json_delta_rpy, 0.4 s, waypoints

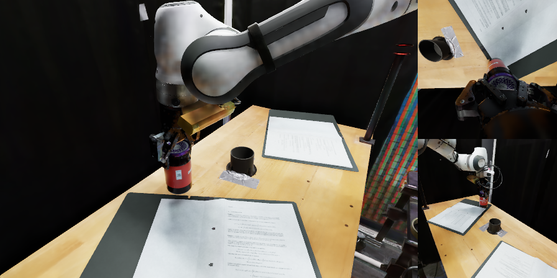R 720 353 147, 13 0 -99, 2 100 0, 72. Camera 358 661 474, 55 -67 -50, -77 -63 -1

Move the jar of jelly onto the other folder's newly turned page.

{"arm": {"position": {"x": -12.1, "y": -176.0, "z": 50.9}, "rotation": {"roll": 0.1, "pitch": 0.7, "yaw": 1.7}, "grip": 0.36}}
